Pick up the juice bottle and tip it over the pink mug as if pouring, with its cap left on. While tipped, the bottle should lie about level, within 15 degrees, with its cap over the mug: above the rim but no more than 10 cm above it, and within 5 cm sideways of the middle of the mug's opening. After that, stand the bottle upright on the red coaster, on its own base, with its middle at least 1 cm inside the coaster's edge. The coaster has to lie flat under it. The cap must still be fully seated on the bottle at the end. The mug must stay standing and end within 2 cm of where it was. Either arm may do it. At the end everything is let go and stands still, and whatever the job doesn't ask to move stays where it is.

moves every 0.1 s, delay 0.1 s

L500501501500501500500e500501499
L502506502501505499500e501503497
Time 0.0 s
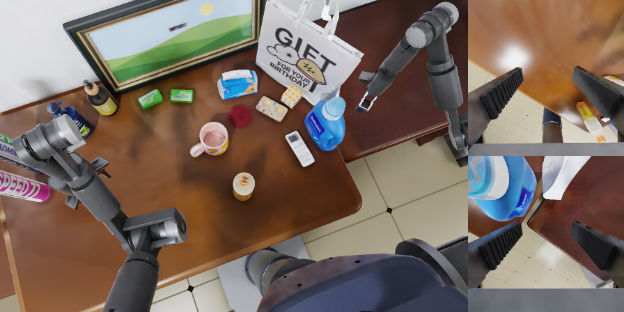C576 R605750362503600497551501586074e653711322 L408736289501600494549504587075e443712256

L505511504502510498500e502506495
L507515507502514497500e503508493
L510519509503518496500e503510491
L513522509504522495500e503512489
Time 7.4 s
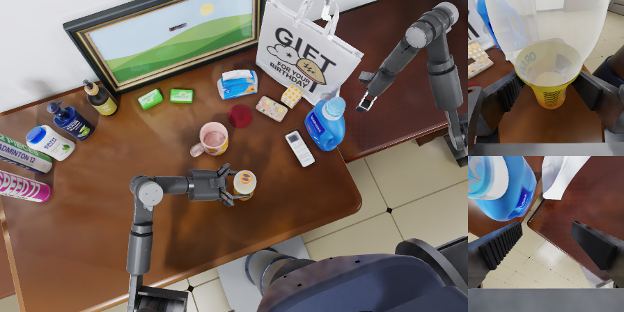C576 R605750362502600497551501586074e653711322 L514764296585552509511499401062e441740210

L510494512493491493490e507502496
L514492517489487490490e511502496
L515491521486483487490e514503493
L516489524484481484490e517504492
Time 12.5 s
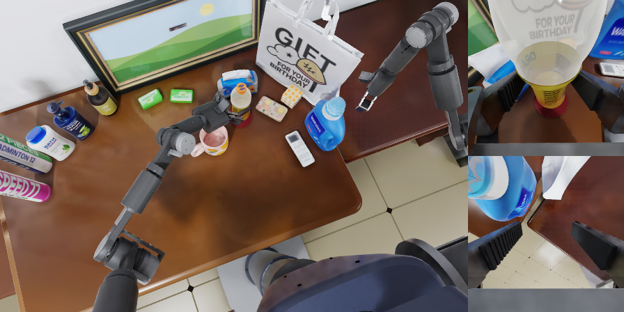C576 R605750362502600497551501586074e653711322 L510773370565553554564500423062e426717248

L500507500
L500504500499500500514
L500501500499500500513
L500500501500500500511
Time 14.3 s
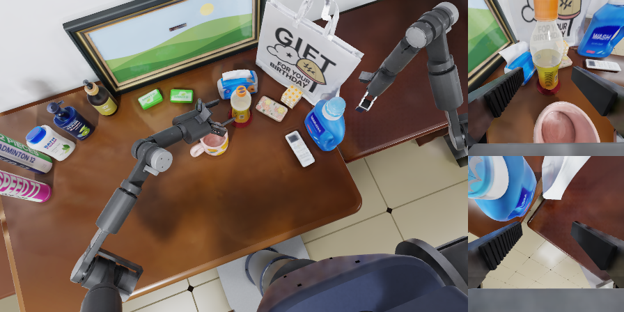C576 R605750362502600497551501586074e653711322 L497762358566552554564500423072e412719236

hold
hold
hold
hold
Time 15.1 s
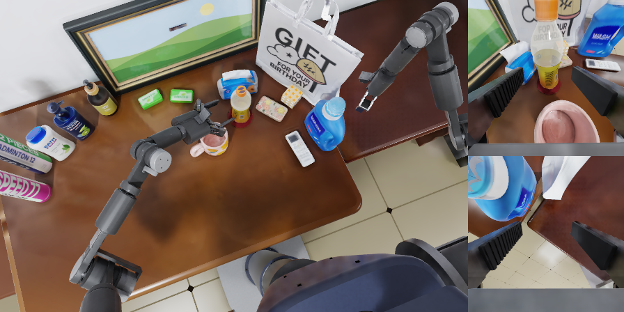C576 R605750362502600497551501586074e653711322 L497762358566552554564500423072e412719236

hold
hold
hold
hold
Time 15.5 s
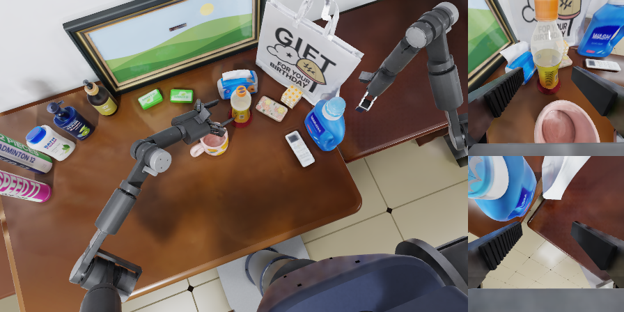C576 R605750362502600497551501586074e653711322 L497762358566552554564500423072e412719236

done
